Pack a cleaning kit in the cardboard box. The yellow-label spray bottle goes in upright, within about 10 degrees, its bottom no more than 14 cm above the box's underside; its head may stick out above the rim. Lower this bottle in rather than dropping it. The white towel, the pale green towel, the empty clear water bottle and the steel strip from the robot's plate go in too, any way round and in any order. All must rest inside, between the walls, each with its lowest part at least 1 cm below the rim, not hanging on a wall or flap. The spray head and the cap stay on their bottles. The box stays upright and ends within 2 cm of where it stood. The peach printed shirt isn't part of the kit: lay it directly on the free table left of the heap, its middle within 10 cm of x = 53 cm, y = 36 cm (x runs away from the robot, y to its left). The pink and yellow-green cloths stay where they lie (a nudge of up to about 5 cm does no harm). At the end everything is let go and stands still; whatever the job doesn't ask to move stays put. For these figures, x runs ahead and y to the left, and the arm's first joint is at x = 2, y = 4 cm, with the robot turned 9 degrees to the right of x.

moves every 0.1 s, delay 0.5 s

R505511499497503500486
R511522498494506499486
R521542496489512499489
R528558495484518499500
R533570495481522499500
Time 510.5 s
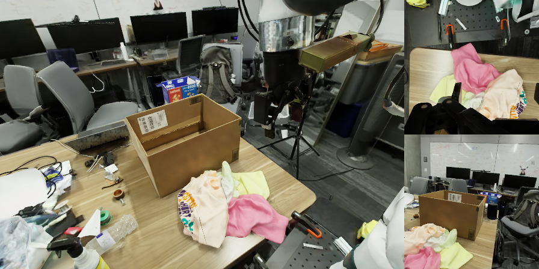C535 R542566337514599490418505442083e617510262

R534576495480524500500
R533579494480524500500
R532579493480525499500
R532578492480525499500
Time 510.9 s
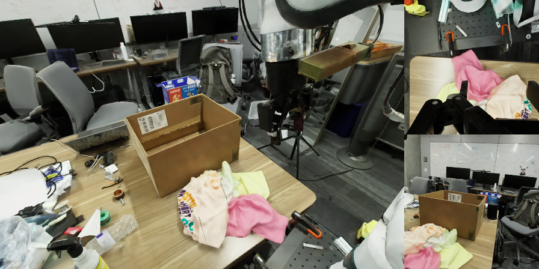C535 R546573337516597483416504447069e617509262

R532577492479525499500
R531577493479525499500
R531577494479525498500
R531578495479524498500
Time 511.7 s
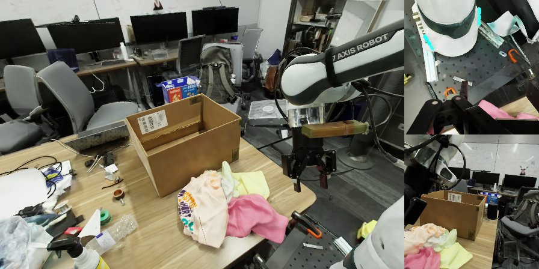C535 R570620332501580440400496493069e606503279

R508568491491507499500
R503558491495504499500
R500551492497502500500
R498533497
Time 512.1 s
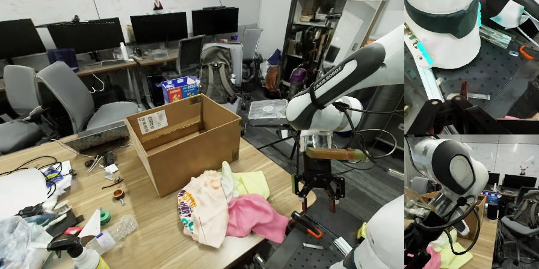C535 R578639329489569429401498513069e598501300

R497519501
R497508505
R496503507
R496501506
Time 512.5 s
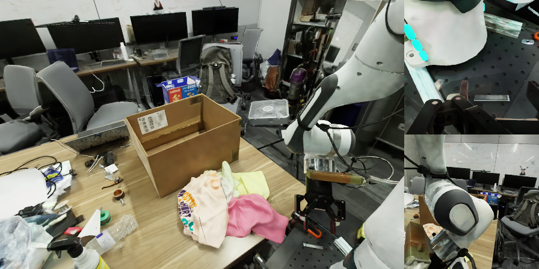C535 R581657325483563424402500522069e590506323

R496501505
R497501503
R498500502
hold
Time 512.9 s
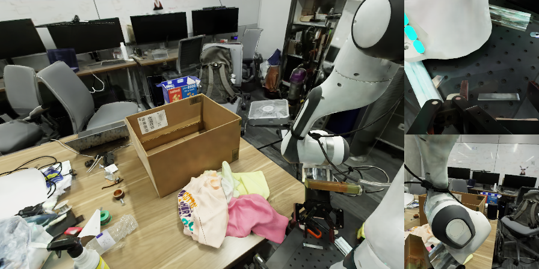C535 R581664323484561422402501521069e586511332

hold
hold
R498506497
R497510494500499500500
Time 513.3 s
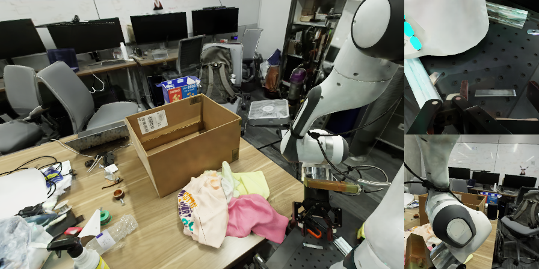C535 R580664324483562423402500522069e586511332

R497514491
R499514489
R500514489
R501513490
R500512491499498499500
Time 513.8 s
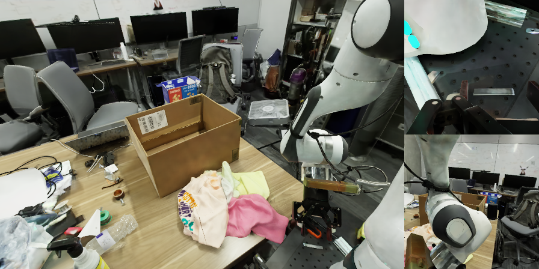C535 R580664325482562424402500522069e586511332

R501510492
R501510493
R501509494
R501508495
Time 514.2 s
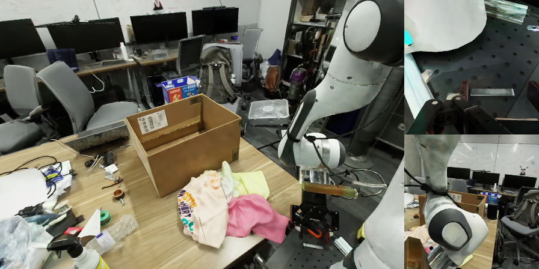C535 R579668323483562424402499521069e584512335

R501506496
R501504497
R501503498
R501502498
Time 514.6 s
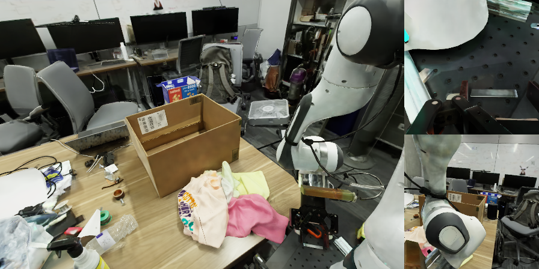C535 R578670322484562424402500520069e583514337

R501502498
R501502499
hold
hold
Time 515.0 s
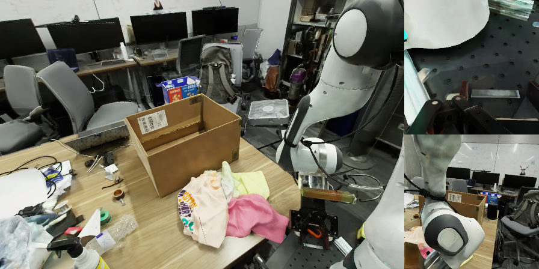C535 R578671321484562423402500520069e583515338

hold
hold
R501500501500500500493
R501500501500500500493
R501500501500500500491
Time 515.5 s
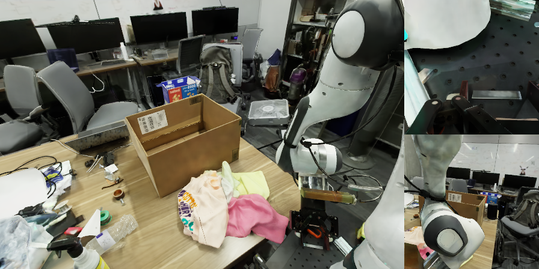C535 R579671321485562423402500520070e582515339

R501500501
R501500501501500500493
R501499501
R502499501501500500487
R502497501501500500488
R502497501501500500488
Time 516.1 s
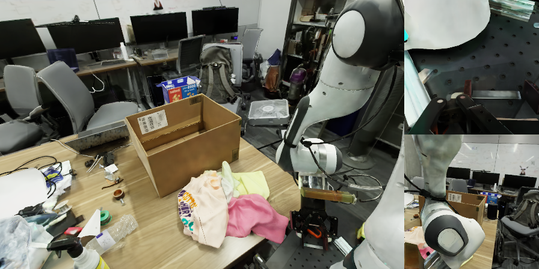C535 R579671321484562423402500520061e582515338

R502497501501500500488
R502497501
R502497501
R502497501
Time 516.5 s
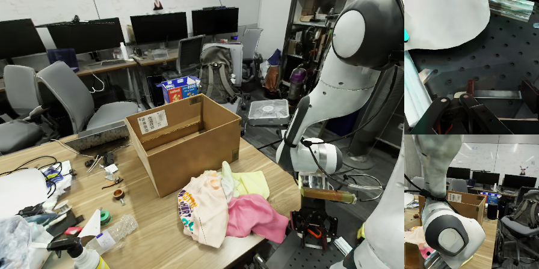C535 R579671321484562423402500520057e583515338

R502497501
R502497501
R502497501
R503485505
R503472509
R500449516503498500490
R496426521504497500490
R483412525510493501490
R471406525516490502490
R462408526520487502490
R457414524522485502490
R455426528523484502490
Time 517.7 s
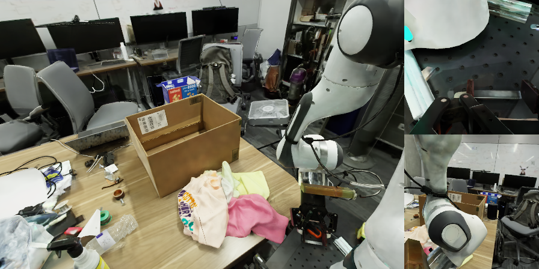C535 R579667324485562423402499519057e584512333

R456436534522484501490
R456447543521485500490
R455455550519486499490
R454463556518486499490
